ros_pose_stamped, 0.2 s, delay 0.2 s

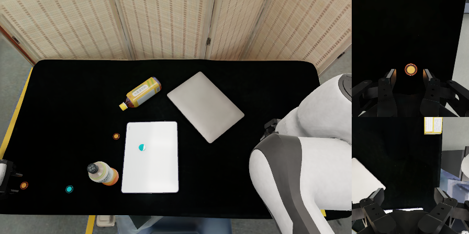R 325 -247 297, -1 1 -100, -100 1 1, 85. L 261 586 68, 1 -1 -100, -100 -7 -1, 47. Camera 183 -19 852, 41 3 -91, 3 -100 -2
right_pose: {position: {x: 0.3249, y: -0.2471, z: 0.2967}, orientation: {x: -0.704, y: 0.710, z: 0.007, w: 0.000}}
right_gripper: {position: 0.0849}
left_pose: {position: {x: 0.2611, y: 0.5860, z: 0.0677}, orientation: {x: -0.731, y: 0.682, z: -0.005, w: 0.001}}
left_gripper: {position: 0.0466}

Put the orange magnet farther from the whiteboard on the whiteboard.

left_pose: {position: {x: 0.2607, y: 0.5955, z: 0.0482}, orientation: {x: -0.728, y: 0.686, z: 0.001, w: 0.000}}
left_gripper: {position: 0.0469}
